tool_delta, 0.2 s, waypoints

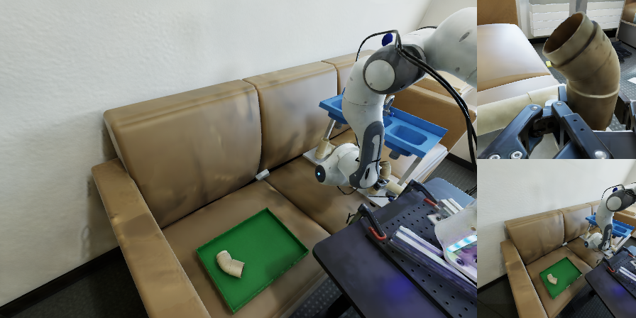R 678 678 708, 95 22 23, 24 -2 -97, 50. Camera 820, 5 66 75, 100 -7 0

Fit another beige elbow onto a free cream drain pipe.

R499504500478500503459
